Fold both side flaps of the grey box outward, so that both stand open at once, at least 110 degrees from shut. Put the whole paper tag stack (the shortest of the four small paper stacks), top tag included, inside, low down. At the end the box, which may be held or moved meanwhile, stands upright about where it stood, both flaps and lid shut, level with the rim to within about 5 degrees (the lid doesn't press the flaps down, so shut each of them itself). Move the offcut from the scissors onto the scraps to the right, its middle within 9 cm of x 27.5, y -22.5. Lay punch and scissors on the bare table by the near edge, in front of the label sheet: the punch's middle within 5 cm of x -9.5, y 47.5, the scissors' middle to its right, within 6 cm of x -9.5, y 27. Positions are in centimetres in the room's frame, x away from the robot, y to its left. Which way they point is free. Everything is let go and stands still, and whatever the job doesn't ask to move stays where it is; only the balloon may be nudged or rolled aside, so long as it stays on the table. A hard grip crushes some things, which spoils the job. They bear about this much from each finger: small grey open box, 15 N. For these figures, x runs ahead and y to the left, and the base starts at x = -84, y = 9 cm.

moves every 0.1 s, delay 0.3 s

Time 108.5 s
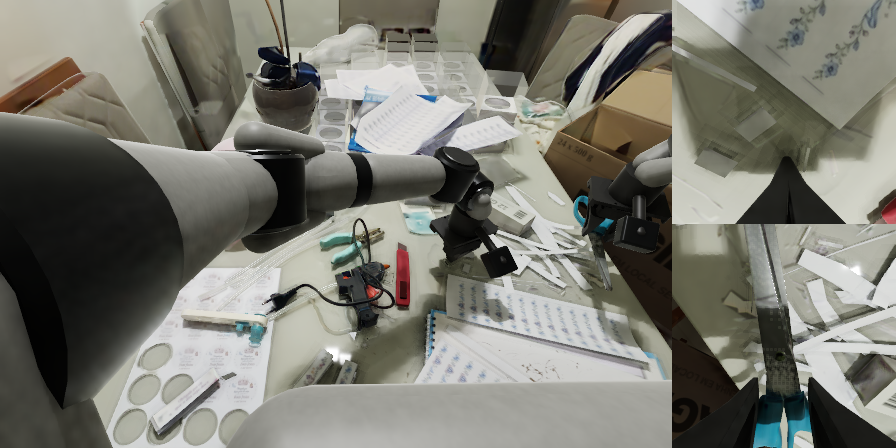C546 R614615348502600503409500541031e615531273 L555635350498600502408499460000e481552306

L488502497
L484502500
L487488502
L492473503
L496477504
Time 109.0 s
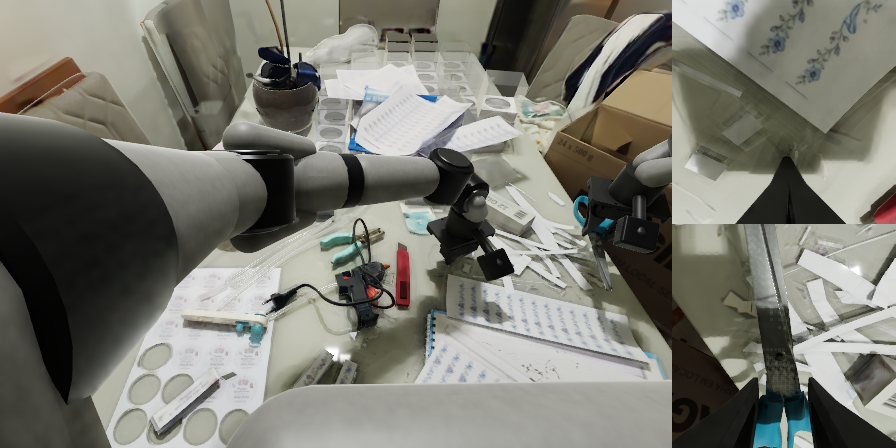C546 R614615348502600503409500541031e615531273 L552634349499600502408500461000e478550307

L492482505500494499506
L485484504499489499506
L477484508498484499507
L476485510498482498507
L474488509497482497507
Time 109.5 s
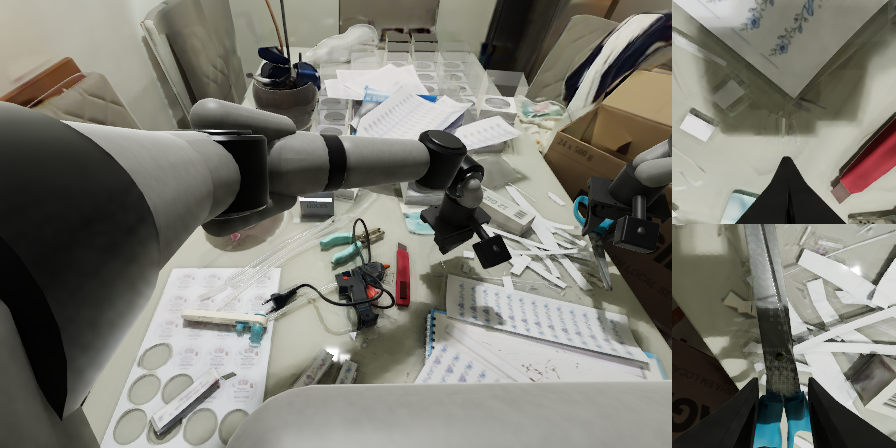C546 R614615348502600503409500541031e615531273 L547625350500600500412500452001e471546306

L474488508497482497505
L474488509498482497505
L475488509498482497500
R486500495500504500500 L479491508498484497505
R472500489500508500500 L482493508499486498500
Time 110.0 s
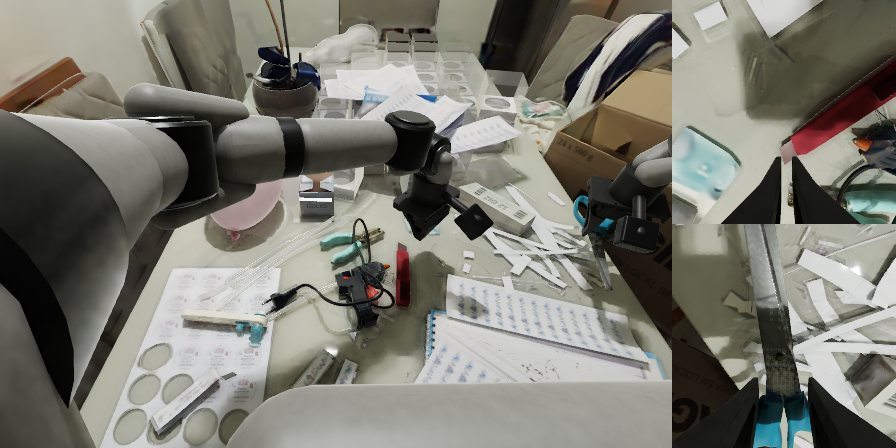C546 R614615348502600503409500541031e615530273 L536619353504600496429500429008e462543305

R468499485499508499500 L486495505499488498500
R475494488500510498500 L487495506499488497500
R476494487501511498500 L485495507499487497500
R473497486500509499500 L484497507499488497500
R472497485500509499500 L483500506499488497506
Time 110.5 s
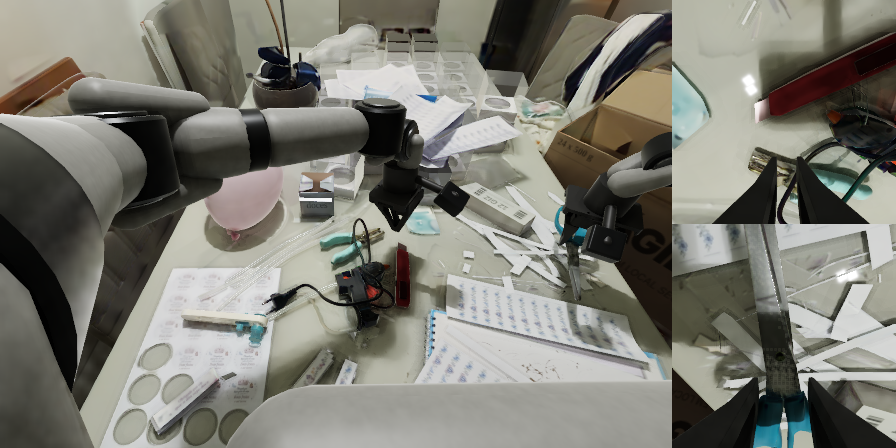C546 R602617344502600503414500552031e615527269 L527615355509599494449499414012e454541303

R472496486500510499500 L482502506500487497506
R472497486500509500500 L482502506500488497500
R473498486500510499500 L482503506500488497500
R472498485500510499500 L482504506500487497500
R471498485500509500500 L483506505500488497500
